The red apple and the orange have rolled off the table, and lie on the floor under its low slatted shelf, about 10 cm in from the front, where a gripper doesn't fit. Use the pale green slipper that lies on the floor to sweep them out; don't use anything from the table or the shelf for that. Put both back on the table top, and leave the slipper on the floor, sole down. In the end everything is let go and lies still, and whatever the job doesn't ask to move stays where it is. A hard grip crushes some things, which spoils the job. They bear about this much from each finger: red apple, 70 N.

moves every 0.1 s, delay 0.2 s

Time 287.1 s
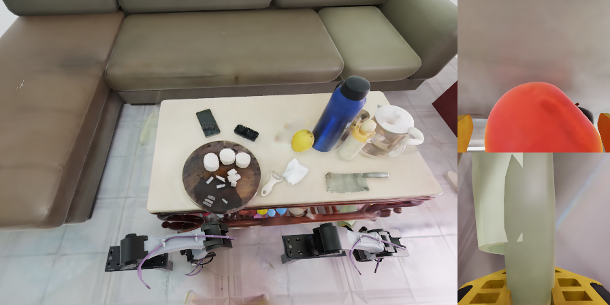C559 R661814322502551586557570457016 L452817303481584550405498468092

R525506501490500492490
R525506499490501492490
R521506498490501493490
R520506497491502494490
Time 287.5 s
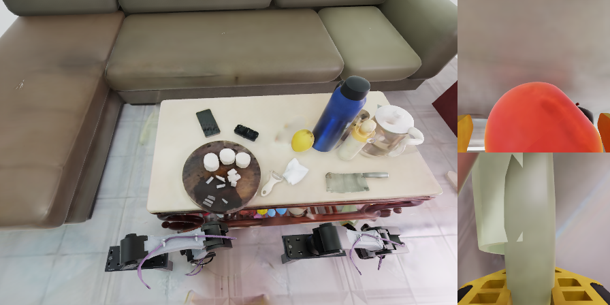C559 R666814324504553585563564457016 L452817303481584550405498468092

R519505497491502495490
R520506495489504497490
R521507493486505498490
R521508492485507499490
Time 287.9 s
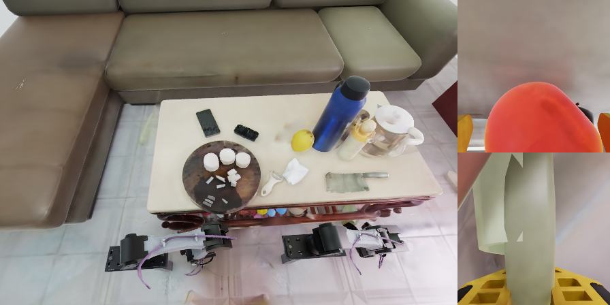C559 R668815325505554584566561456016 L452817303481584550405498468092

R520507492485508500490
R517508490485509501490
R515510488485509502490
R515510488486508502490
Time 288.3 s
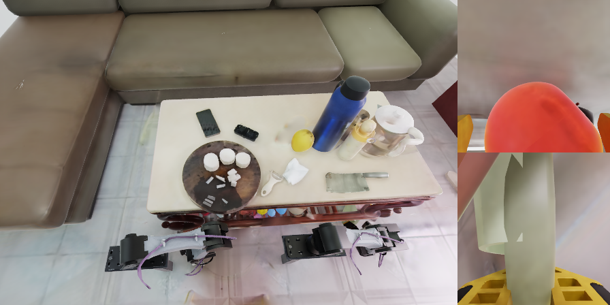C559 R669814327507555583565560454016 L452817303481584550405498468092

R515510487486507501490
R515510487485506500490
R514510487485506500490
R514510487485506500490
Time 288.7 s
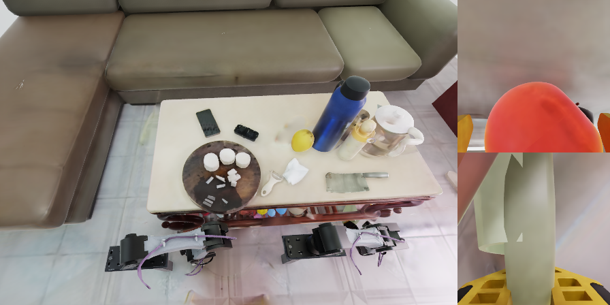C559 R669814327508556583563561453016 L452817303481584550405498468092

R514510487486506500490
R514511486486505500490
R512511486487505500490
R510512486488505500490
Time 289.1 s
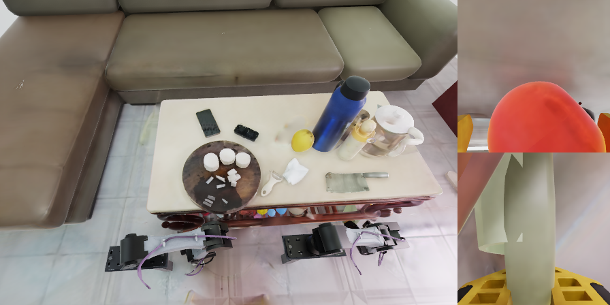C559 R669814327508557582563561451016 L452817303481585550405498468092

R507512487489504501490
R504512488490504501490
R504512488490504501490
R504512488490504501490
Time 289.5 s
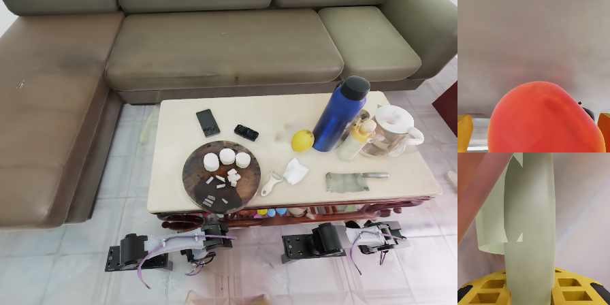C559 R671814327509559580563559450016 L452817303481584550405498468092

R503513488491504501490
R503513488491504501490
R503513488491504501490
R503512488491504501490
R503512488491504501490
R503513488491504501490
R502513488491504501490
R498513489492506503490
R492514490494508505490
R487513491496510506490
R482513493499511507490
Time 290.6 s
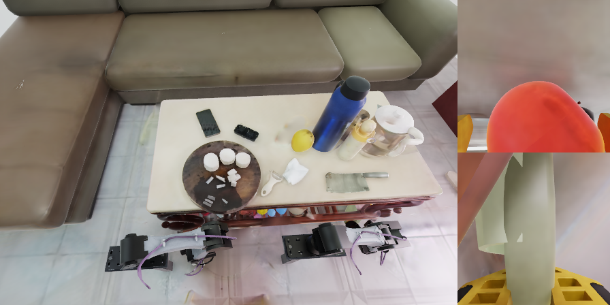C559 R671814327509559580562559449016 L452817303481584550405498468092

R478512493500511508490
R474511494502511508490
R470511493501512509490
R468511493501511509490
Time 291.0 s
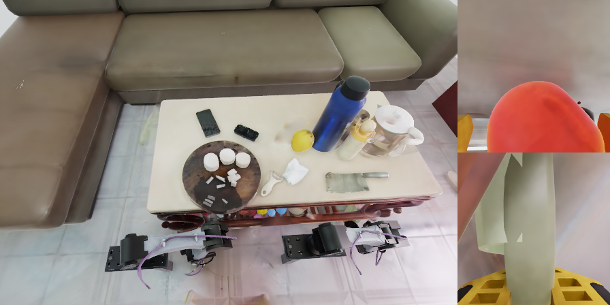C559 R670814327515559580559560445016 L452817303481584550405498468092

R468510492500511508490
R467509491500512507490
R466508490498511506490
R466508489497510505490
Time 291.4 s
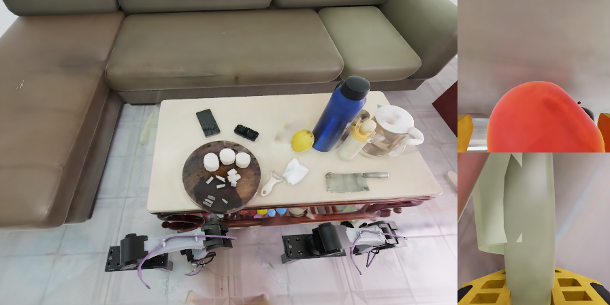C559 R664814326521557579554561442016 L452817303481584550405498468092

R467508487494509502490
R467508486492509500490
R468508482489509498490
R468508480487510497490
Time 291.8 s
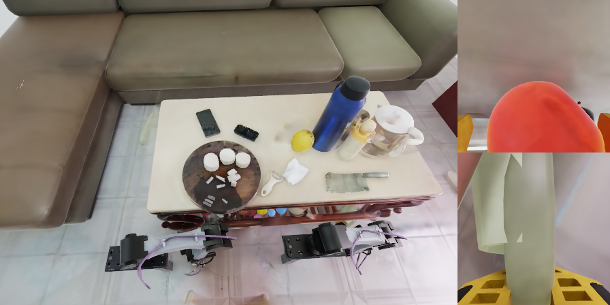C559 R657814324528559576551558437016 L452817303481584550405498468092

R468506479487509498490
R467504479488508499490
R468502479491508500490
R469500480494508501490
